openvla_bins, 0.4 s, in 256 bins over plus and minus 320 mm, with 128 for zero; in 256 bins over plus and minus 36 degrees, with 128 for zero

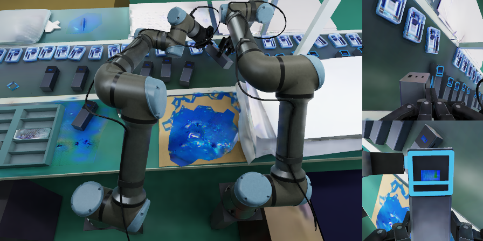R 216 -341 1180, -47 69 54, 69 -9 72, 56. L 155 -411 1172, 58 5 81, 61 -69 -39, 2. Camera 1010, 0 -52 -86

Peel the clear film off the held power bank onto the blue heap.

128 128 128 128 128 128 47 127 122 116 128 128 128 0
